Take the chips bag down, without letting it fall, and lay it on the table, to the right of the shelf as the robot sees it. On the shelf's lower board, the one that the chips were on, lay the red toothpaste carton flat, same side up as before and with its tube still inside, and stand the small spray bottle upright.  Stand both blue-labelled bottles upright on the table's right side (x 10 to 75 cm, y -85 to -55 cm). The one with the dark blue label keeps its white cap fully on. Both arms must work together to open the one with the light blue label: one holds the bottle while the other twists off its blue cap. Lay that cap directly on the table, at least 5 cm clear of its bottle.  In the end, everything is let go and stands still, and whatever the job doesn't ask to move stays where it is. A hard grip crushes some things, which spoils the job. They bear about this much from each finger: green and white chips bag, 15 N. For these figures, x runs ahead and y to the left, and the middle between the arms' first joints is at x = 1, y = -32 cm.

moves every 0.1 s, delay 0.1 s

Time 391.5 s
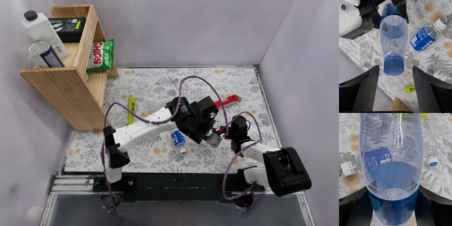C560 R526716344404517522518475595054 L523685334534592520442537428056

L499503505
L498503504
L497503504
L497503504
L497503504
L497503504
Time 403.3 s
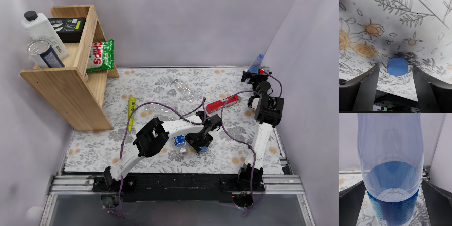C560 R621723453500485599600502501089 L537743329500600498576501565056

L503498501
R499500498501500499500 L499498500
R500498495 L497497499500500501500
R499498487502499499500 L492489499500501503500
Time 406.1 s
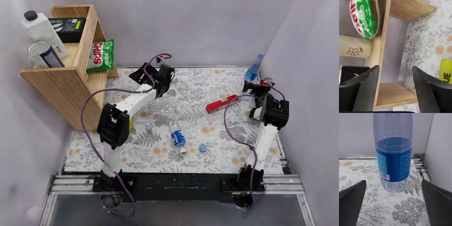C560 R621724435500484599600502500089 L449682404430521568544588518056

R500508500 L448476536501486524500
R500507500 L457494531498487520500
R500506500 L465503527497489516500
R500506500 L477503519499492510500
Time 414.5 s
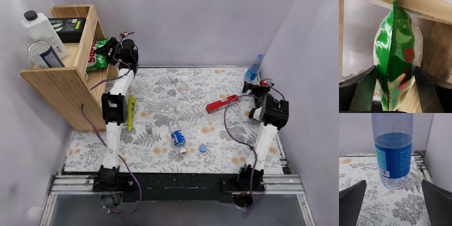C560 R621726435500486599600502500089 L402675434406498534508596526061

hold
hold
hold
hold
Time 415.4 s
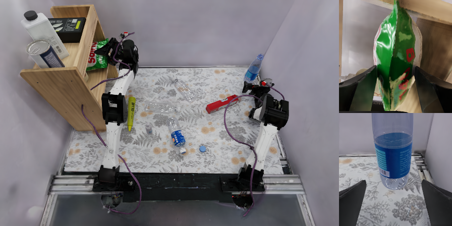C560 R621726435500486599600502500089 L402675434406498534508596527060

L523476490502504499500
L531476487503506499500
L535475485505506499500
L533479484506506499500
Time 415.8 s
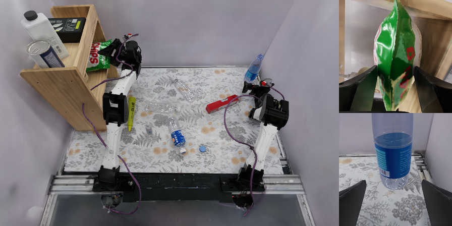C560 R621726435500486599600502500089 L408676433408499538508597522059

L529484485508505498505
L521490487507504498500
L516493489505503498500
L508492491505501499505
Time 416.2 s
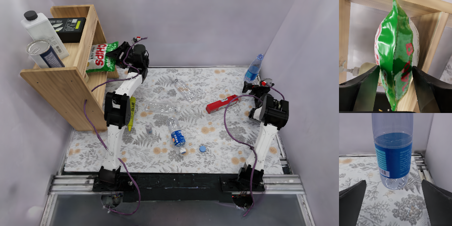C560 R621726435500486599600502500089 L418677430410499545510597522055

L504491493504500499500
L500489494504499499505
L500500500500500500505
hold
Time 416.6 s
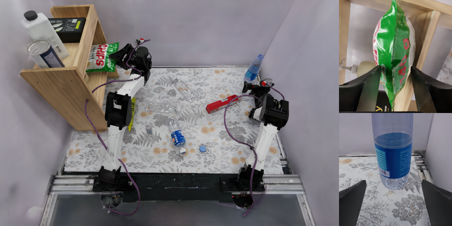C560 R621726435500486599600502500089 L420678430411498546510597524049

L500500500500500500505
L500500499500500500505
hold
L499500499500499500505
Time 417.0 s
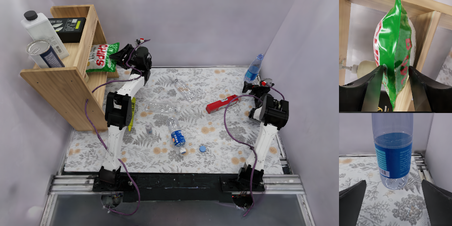C560 R621726435500486599600502500089 L421678430411498546510597524043

hold
L499499499500499500540
L499499499500499500540
L499499500500500500540
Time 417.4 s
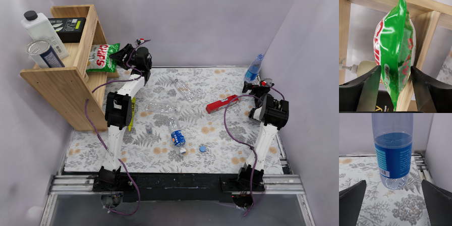C560 R621726435500486599600502500089 L421678430412498547510597524065

L499499500500500500513
L499499500500500500509
hold
hold
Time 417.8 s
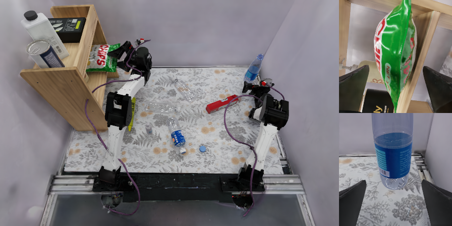C560 R621726435500486599600502500089 L421678430412498547510597524090

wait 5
L497497500499498502500
L495494500497496503500
L489492503496493506500
L485493506495490508500
L483500511495489509500
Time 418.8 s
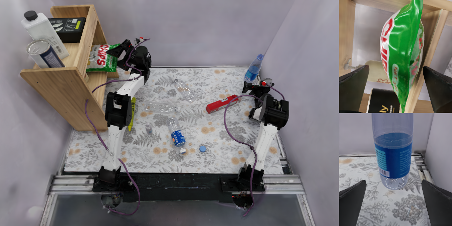C560 R621726435500486599600502500089 L419674430410496544506597522090

L483509512492490509500
L487511510494492507500
L492509507497495504500
L497504503499498502500
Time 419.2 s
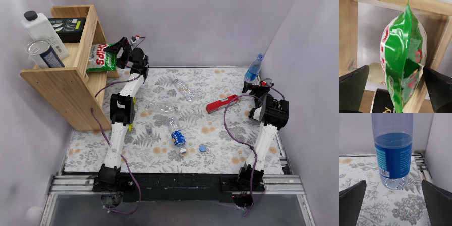C560 R621726435500486599600502500089 L414675433407491534498598519090

L500504502
L501504502
L501505502
L501505502
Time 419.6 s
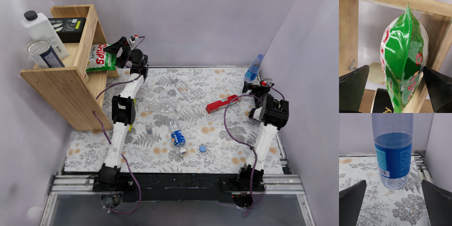C560 R621726435500486599600502500089 L414675434406490533497598519090

L501505502
L501505502
L501505502
L501505502
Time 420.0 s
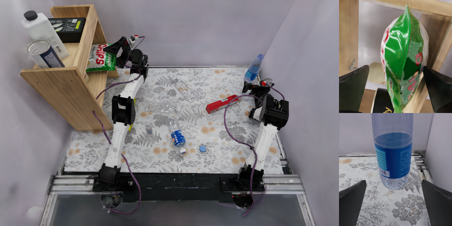C560 R621726435500486599600502500089 L414675433406490533496598519090

L501505503
L501505503
L501504502
L501504502
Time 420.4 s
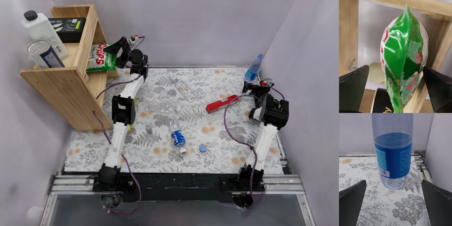C560 R621726435500486599600502500089 L414675433406490533496598519090

L501503502
L501503502
L501502502
L501501501
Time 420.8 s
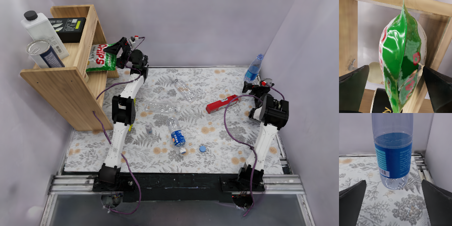C560 R621726435500486599600502500089 L414676434406490533496598518090

hold
L501497500
L501497500
L501497500
L501497500
L500497500
L499500503501501499495
L498503505501502498495
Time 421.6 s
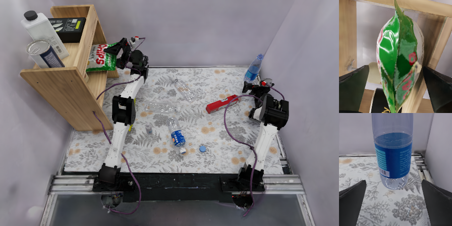C560 R621726435500486599600502500089 L414677434406490533496598518090

L494504507500502496495
L490503507500503495500
L485491503502502494500
L481482497505500494500
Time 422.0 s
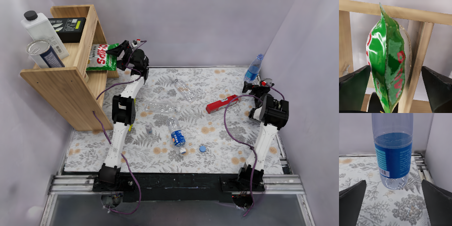C560 R621726435500486599600502500089 L414682437407493537498599512086

L479480495507499495500
L481481493506498496500
L484484493505497497500
L485484492505497498500
